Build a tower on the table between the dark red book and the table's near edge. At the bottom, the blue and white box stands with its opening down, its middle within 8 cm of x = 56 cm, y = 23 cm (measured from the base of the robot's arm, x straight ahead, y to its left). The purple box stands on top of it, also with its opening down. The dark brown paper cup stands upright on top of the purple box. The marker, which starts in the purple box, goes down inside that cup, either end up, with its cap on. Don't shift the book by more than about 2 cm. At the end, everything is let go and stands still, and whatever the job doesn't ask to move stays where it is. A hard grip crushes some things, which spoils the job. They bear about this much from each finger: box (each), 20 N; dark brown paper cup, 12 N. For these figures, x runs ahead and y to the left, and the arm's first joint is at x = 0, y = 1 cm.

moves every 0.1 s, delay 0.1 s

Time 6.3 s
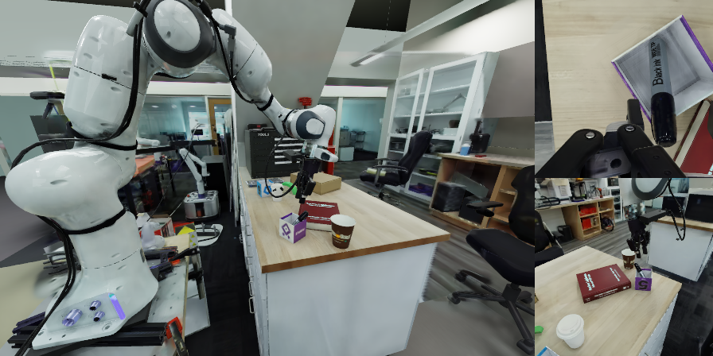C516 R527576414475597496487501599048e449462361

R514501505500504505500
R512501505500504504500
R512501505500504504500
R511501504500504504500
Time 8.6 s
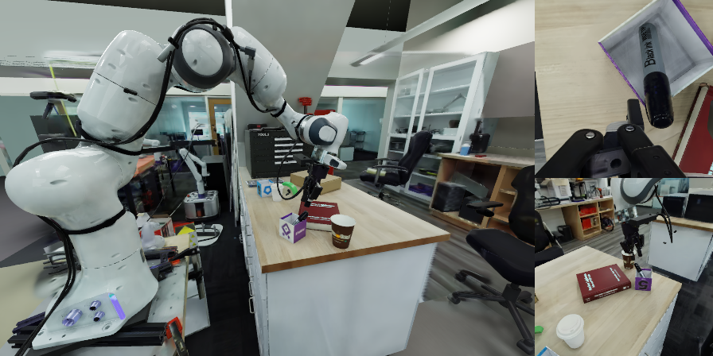C516 R532582417467594498493500600048e457470363

R499524498
R499520498500498497500
R500517498500498497500
R500514498500498497500
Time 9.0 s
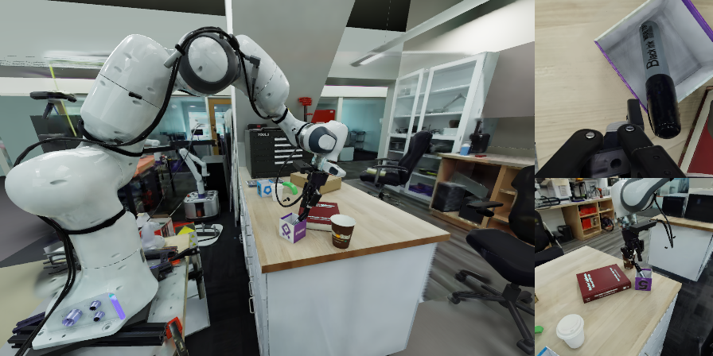C516 R531588417466594498493500600048e459472364

R501513498500498497500
R501514497500498497500
R501514497500498497500
R500513497500498497500
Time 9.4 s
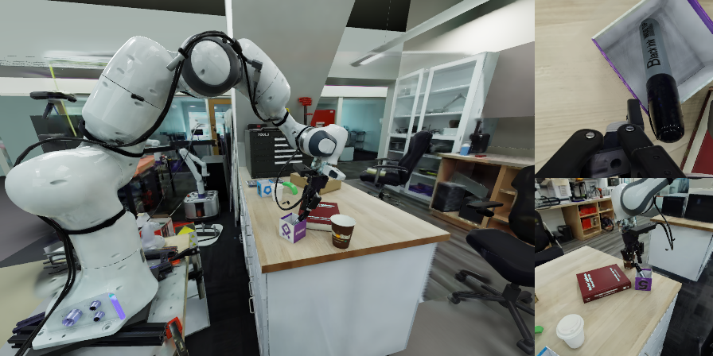C516 R531591417466594498493500600048e460474364

R500510497500497497460
R500507498500497497460
R500505498500497496460
R501504498500497496464
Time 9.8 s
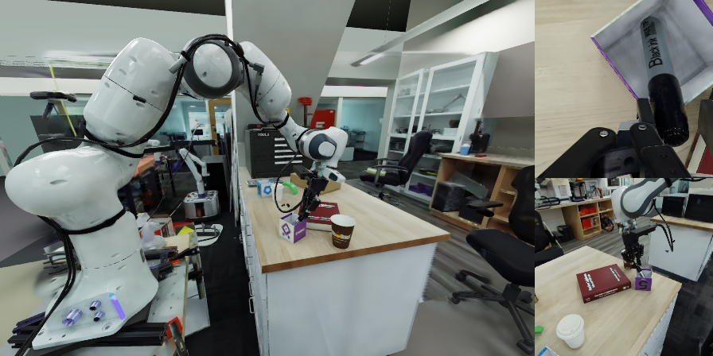C516 R531593417466594498494500600031e461474364

R500504498500497496474
R500504497500497497479
R500503497500497497479
R499503497500498497479
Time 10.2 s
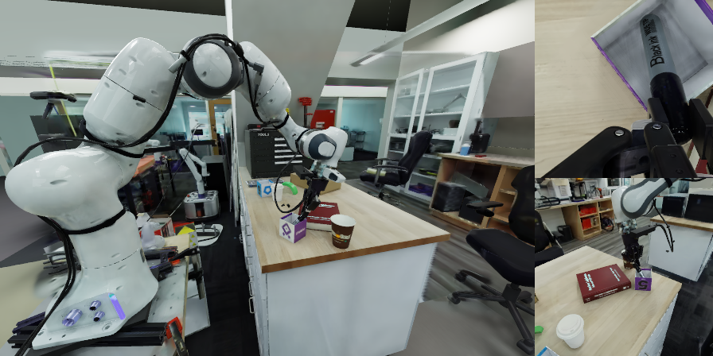C516 R532593417467594498493499600021e461474364

R499503497
R499503497
R500503497
R500503498
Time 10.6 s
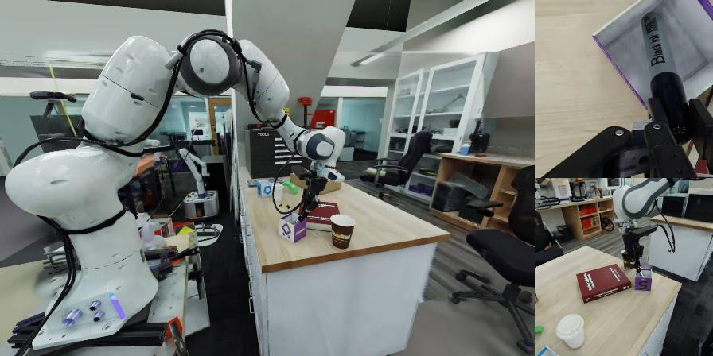C516 R532593417469595498492499600021e460473364

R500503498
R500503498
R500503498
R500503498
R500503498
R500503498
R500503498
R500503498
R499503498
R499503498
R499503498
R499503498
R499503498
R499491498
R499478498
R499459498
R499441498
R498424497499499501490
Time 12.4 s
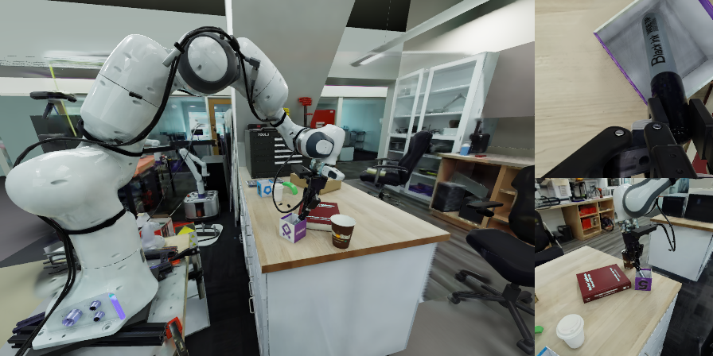C516 R532590417471596498491499600021e458471364

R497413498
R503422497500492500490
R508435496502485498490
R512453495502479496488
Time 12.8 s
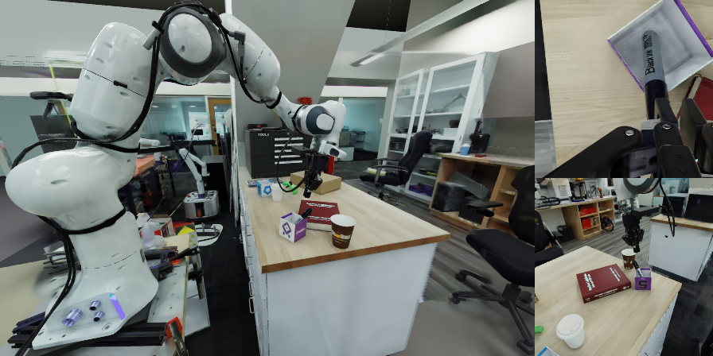C516 R534570416474596497487499599007e452465362

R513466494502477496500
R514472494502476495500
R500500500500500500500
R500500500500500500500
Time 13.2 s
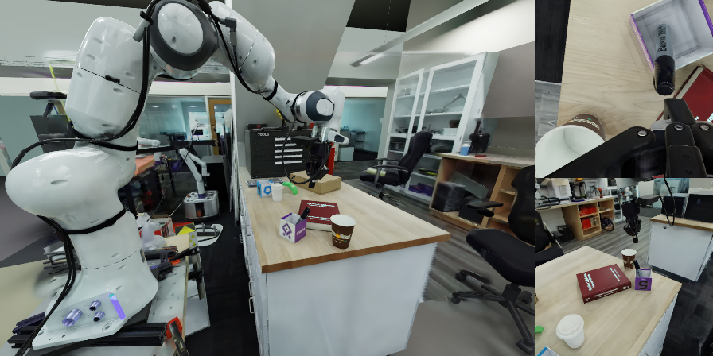C516 R538562414481598494466499594000e449462361

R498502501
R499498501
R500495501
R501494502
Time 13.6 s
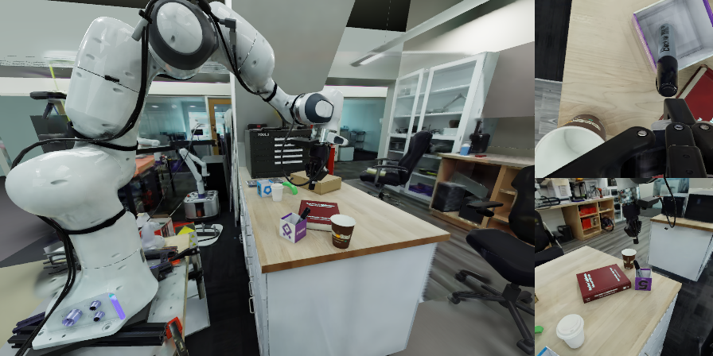C516 R537564414481598494467500594000e449462361

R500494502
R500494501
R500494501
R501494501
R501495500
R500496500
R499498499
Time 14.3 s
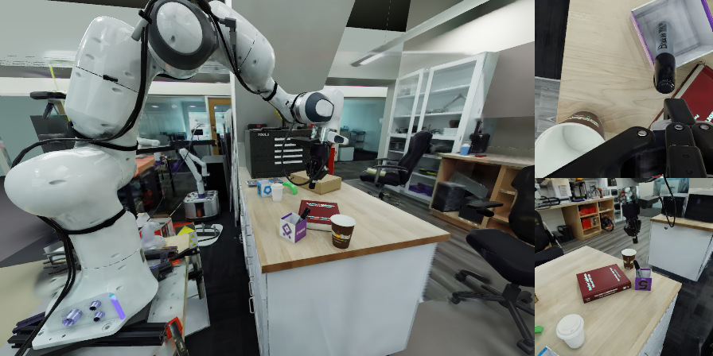C516 R538563414482598494467499594000e449462361

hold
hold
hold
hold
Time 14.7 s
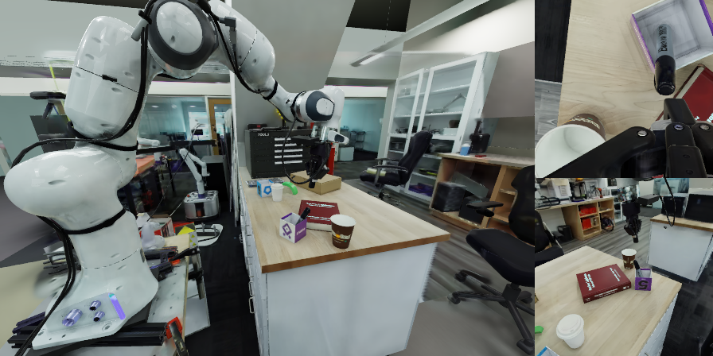C516 R537562414481598494467499594000e449462361

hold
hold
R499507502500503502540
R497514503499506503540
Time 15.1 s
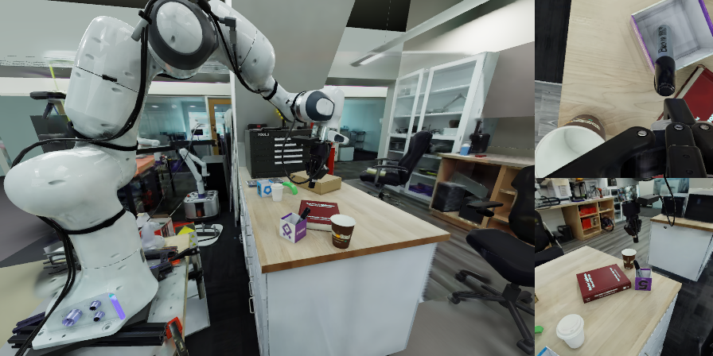C516 R537562414481598494468499595002e450462361

R495520505499509505540
R493524507499510506536
R495519507500508505527
R495517508501508504518
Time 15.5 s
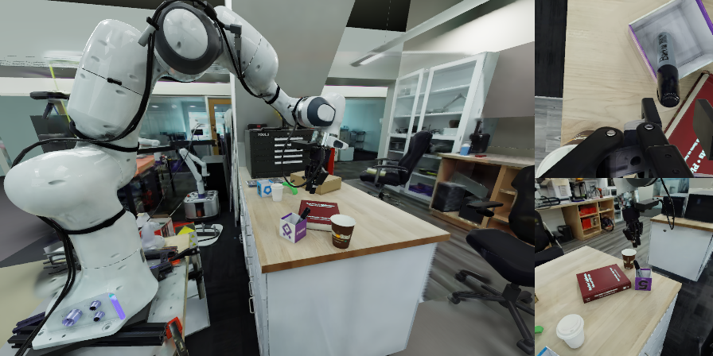C516 R536567414476597493475501597033e452464361

R495514509501508504510
R495512509501508504500
R495510508501506503500
R496509507501506503500
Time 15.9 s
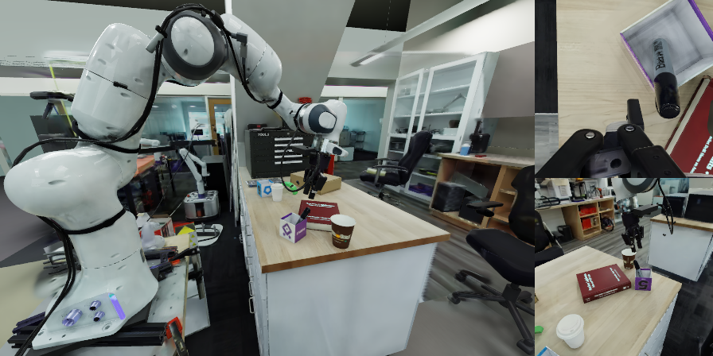C516 R534572414473596494482501598048e454466362

R496509507502505503500
R496509507502505503500
R496509507501506503500
R497508506501505503500
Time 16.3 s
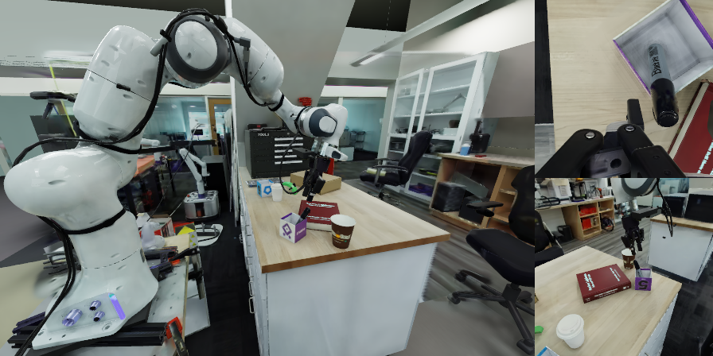C516 R533575415470595495486501599048e455468362

R498505505501504502500
R499502505502502501500
R499500504
R500499504
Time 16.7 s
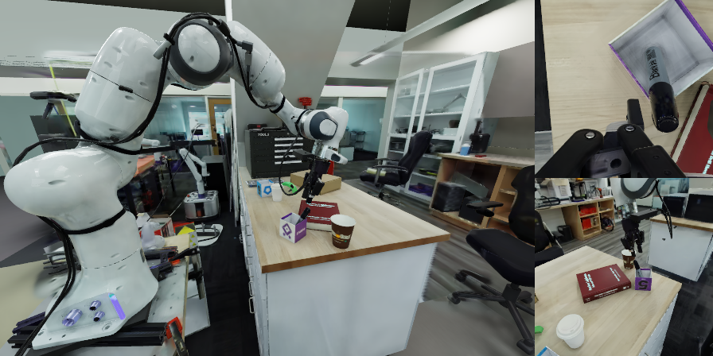C516 R533576416469595496489501599048e456468363

R500499504
R500500503
hold
hold
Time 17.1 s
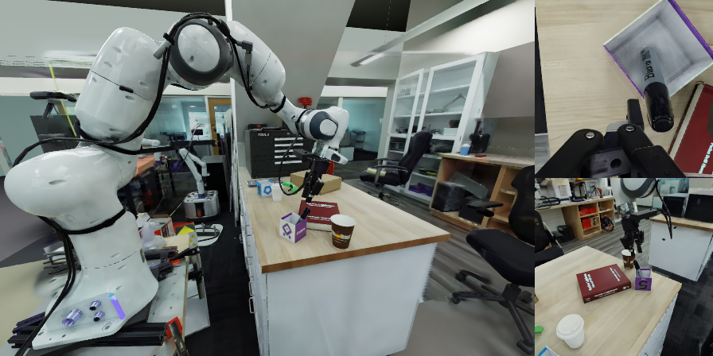C516 R533576417468595497490499600048e456469363

hold
hold
hold
hold
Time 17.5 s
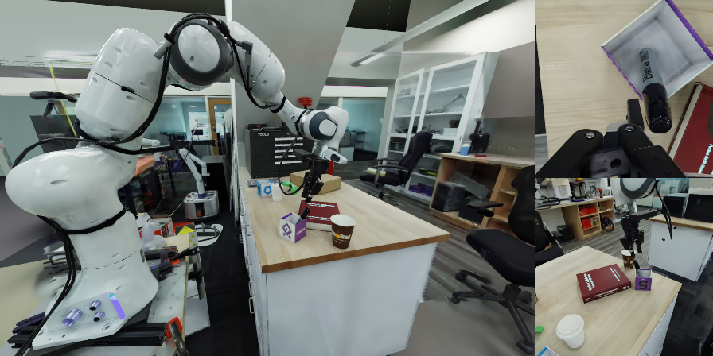C516 R532576417468595497490499600048e456469363

hold
hold
hold
hold
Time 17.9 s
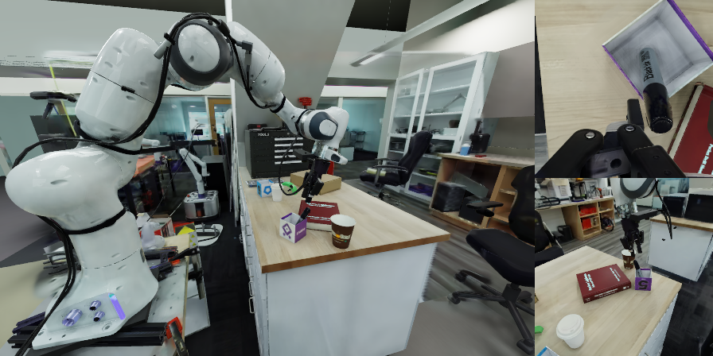C516 R533576417468595497489499599048e456469363

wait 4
R498514499
R497525499500499500500
R497527499
R496531499
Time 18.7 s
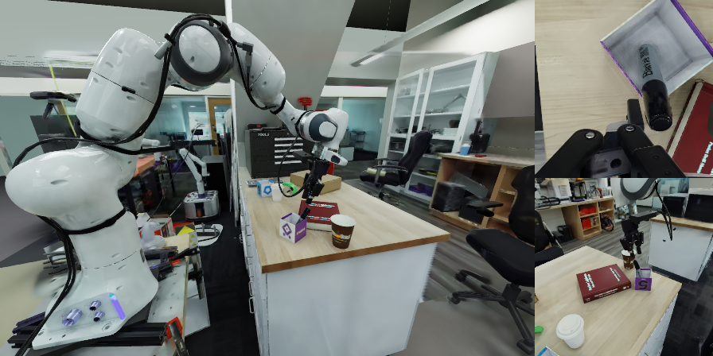C516 R533579417469595498489499599048e456469363

R497529499
R497526499
R498522498
R498519498
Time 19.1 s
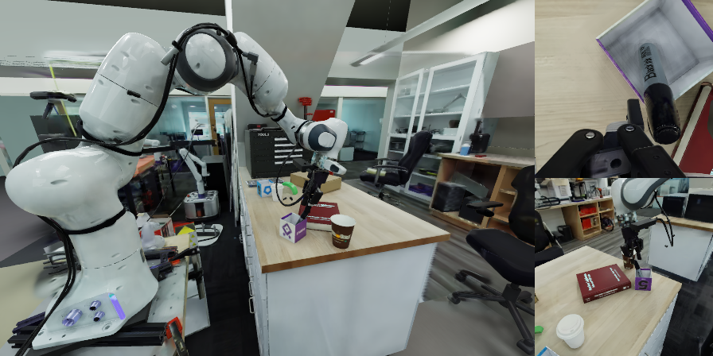C516 R532586417468595498489498599048e458471364

R498516498
R498515498
R498514498
R498514497
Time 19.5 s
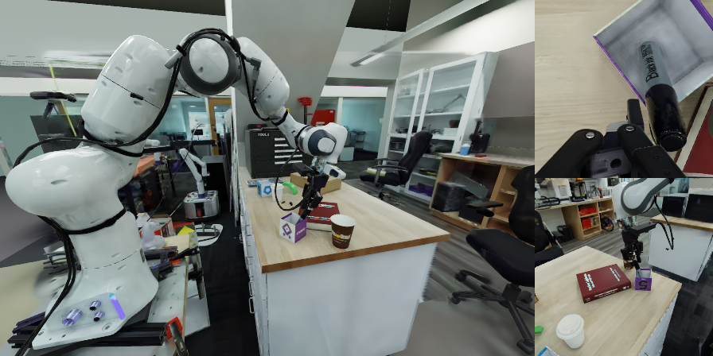C516 R532590417468595499489498599048e460473364

R498514497
R498511497498499500460
R498508497498499500460
R499506498498499500460
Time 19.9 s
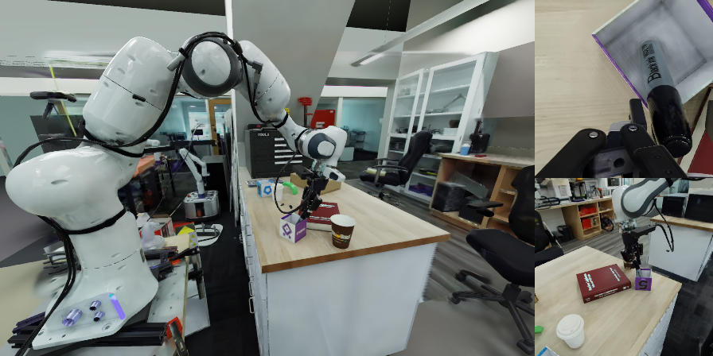C516 R532593417468595499489498599040e460474365

R499504498498499499465
R500504498498499499474
R500504498498499500477
R500504498499499500477
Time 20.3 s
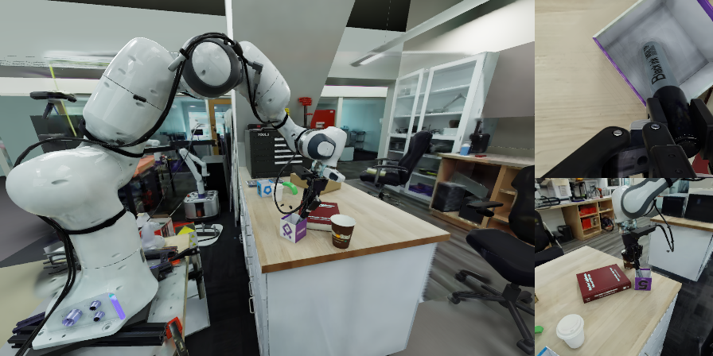C516 R532593417468595498489498599023e460474365

R499504498499499500477
R499503498
R499503498
R499503498
